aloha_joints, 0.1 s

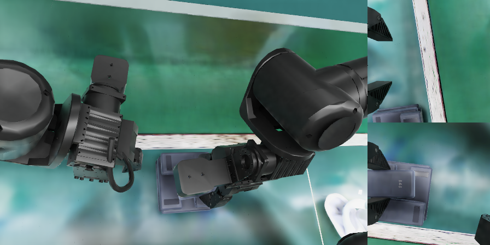R joints -94 -24 99 -125 -117 75 -29, 226 -28 78, -3 5 -100, 99 12 -2, 47. L joints -110 68 -119 -139 163 27 74, 270 174 110, 0 0 -100, -18 -98 0, 69. Camera 145 195 702, 31 -28 -91, -8 -96 27
[-1.913, 1.191, -2.081, -2.429, 2.849, 0.468, 1.284, 0.64, -1.643, -0.414, 1.727, -2.190, -2.050, 1.310, -0.499, 0.44]

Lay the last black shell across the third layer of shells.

[-1.913, 1.191, -2.081, -2.429, 2.849, 0.468, 1.284, 0.64, -1.706, -0.253, 1.860, -2.139, -2.389, 1.104, -0.820, 0.31]
